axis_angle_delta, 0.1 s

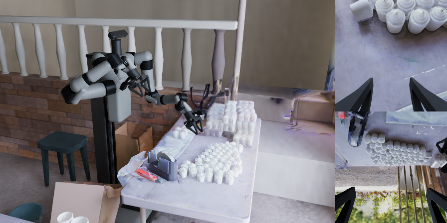R 282 -241 373, 57 1 -82, -2 100 1, 89. L 509 13 82, 60 -21 -77, -33 -94 0, 47. Camera 939 -1641 830, -33 88 -34, 93 36 0

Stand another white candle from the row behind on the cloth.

left position: 3.9 -2.3 0.0; rotation: -0.17 0.01 0.99 5.0; gripper: 4.8
